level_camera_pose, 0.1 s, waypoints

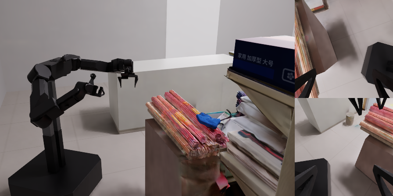R -338 591 1729, 38 49 78, 90 1 -43, 99. L -142 598 1895, 0 85 -52, -100 1 1, 99. Base. Camera 516, 0 34 94, 100 0 0
R416648682538549578590501457099 L464649724500585448400501501099 B500500500

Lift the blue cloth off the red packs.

R415648682538549579590501456099 L464650724501586449400502501099 B508494503
